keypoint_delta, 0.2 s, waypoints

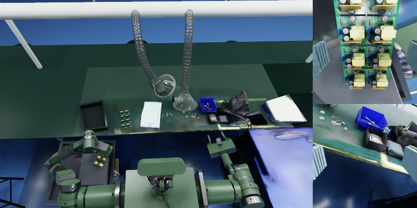R 410 1165 548, -4 38 92, 93 -31 17, 86. L -335 1194 438, 1 100 0, 94 0 -34, 86. Camera 1258, 1 82 57, 100 -1 0

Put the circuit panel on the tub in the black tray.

L497520498500501501500501502
